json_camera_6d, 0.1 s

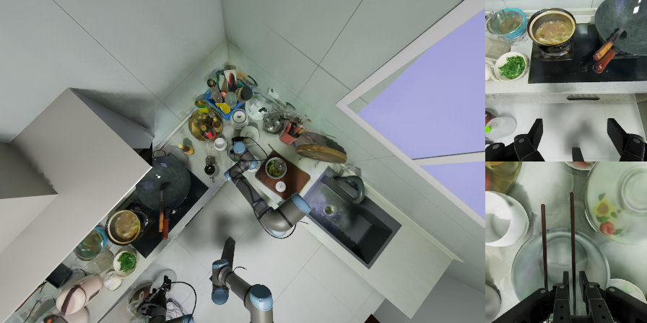R -26 -78 1349, -1 1 100, 99 -14 1, 18. L -468 689 977, -36 -22 90, 67 -74 9, 87. Camera 1453, 0 -10 -100
{"right": {"position": [-0.026, -0.078, 1.349], "rotation": [-0.137, -0.991, 0.010, 0.991, -0.137, 0.013], "gripper": 0.018}, "left": {"position": [-0.468, 0.689, 0.977], "rotation": [-0.646, -0.639, -0.417, 0.670, -0.736, 0.090], "gripper": 0.087}}

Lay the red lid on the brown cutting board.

{"right": {"position": [-0.026, -0.078, 1.342], "rotation": [-0.136, -0.991, 0.011, 0.991, -0.136, 0.012], "gripper": 0.018}, "left": {"position": [-0.468, 0.689, 0.977], "rotation": [-0.646, -0.639, -0.417, 0.670, -0.737, 0.090], "gripper": 0.088}}
